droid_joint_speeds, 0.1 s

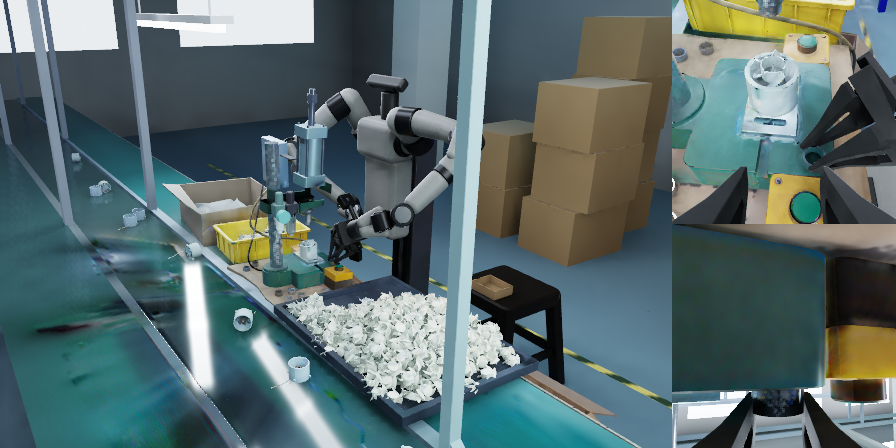R joints -53 15 -116 -110 -115 25 -79, 294 113 70, 81 26 -53, -31 95 -1, 22. L joints -43 89 -68 -110 44 -28 -57, 326 186 179, 2 -88 -47, -100 -2 0, 35. Camera 1281 1545 823, -54 -77 -34, -82 57 0

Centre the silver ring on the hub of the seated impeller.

[0.02, -0.02, 0.00, 0.02, 0.01, -0.01, 0.01, 0.85, 0.00, 0.00, 0.00, 0.00, 0.00, 0.00, 0.00, 0.60]
